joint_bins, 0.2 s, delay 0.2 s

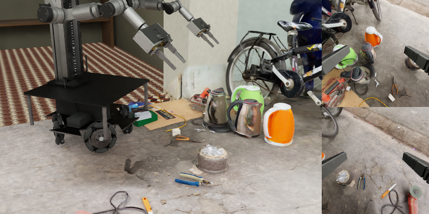R joints 113 -79 -86 -76 17 52 -8, 659 -380 607, 75 3 -66, 0 -100 -5, 92. L joints -79 -89 105 -100 17 43 -20, 591 381 549, 74 0 -67, -2 -100 -2, 92. Torso joints 444. Base. Camera 1129 -1630 919, -37 86 -34, 92 40 0

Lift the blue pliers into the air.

128 128 128 128 128 128 128 255 128 128 128 128 128 128 128 255 128 136 128 126
